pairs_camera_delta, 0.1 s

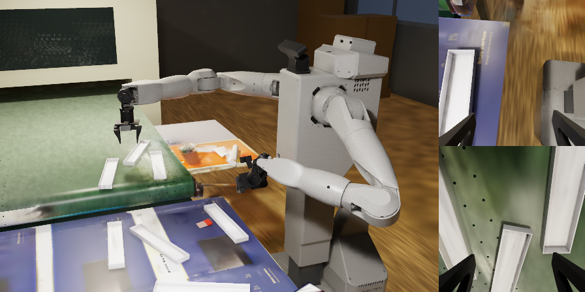R -404 -23 2076, 0 94 34, -100 3 -9, 72. L 109 172 1884, -27 49 83, 91 -16 39, 72. Base. Camera 936, 0 -94 -34

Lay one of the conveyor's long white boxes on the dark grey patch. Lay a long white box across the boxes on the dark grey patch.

R: position x=+0 y=+0 z=+0 grip=+1 | L: rotation rx=+0.0 ry=+0.0 rz=-0.1 grip=+1 | base forward=+10 left=+3 turn_left=+0.0
